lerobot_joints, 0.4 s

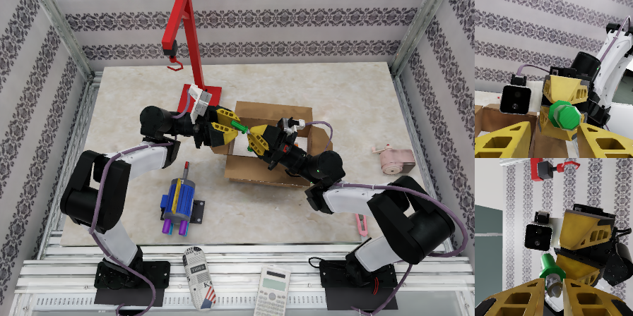R joints 34 86 27 82 -28 110, 270 -22 292, 41 85 34, 1 37 -93, 12. L joints -18 99 52 78 77 -44, 285 20 297, -17 -98 10, -96 19 23, 31. Camera -169 3 956, 49 2 -87, 0 -100 -2
{"right_j1.pos": 34.3, "right_j2.pos": 85.7, "right_j3.pos": 27.0, "right_j4.pos": 81.7, "right_j5.pos": -27.8, "right_j6.pos": 110.4, "right_grip.pos": 12, "left_j1.pos": -18.0, "left_j2.pos": 99.0, "left_j3.pos": 52.0, "left_j4.pos": 78.2, "left_j5.pos": 77.3, "left_j6.pos": -43.6, "left_grip.pos": 33}

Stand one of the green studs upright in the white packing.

{"right_j1.pos": 34.3, "right_j2.pos": 85.7, "right_j3.pos": 27.0, "right_j4.pos": 81.4, "right_j5.pos": -27.8, "right_j6.pos": 110.3, "right_grip.pos": 0, "left_j1.pos": -18.6, "left_j2.pos": 97.5, "left_j3.pos": 52.9, "left_j4.pos": 76.6, "left_j5.pos": 76.6, "left_j6.pos": -41.8, "left_grip.pos": 33}
